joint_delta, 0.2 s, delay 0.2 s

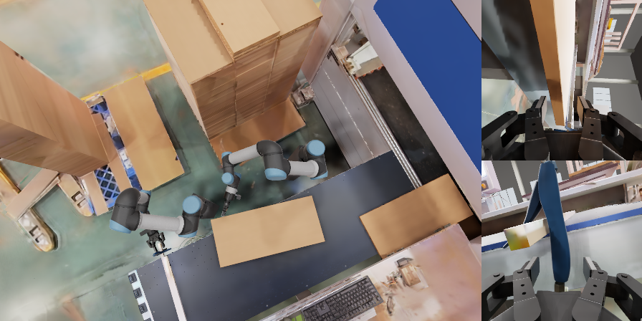R joints -72 -42 125 -83 -37 -166, 159 -811 -41, 100 7 0, 7 -97 -24, 54. L joints 191 -40 86 -27 26 72, 131 -297 21, 72 -67 -14, 11 -9 99, 40. Camera 196 -194 1941, -18 8 -98, 42 91 0

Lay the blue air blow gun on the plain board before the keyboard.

R527500508493527503460 L498527411709515371499
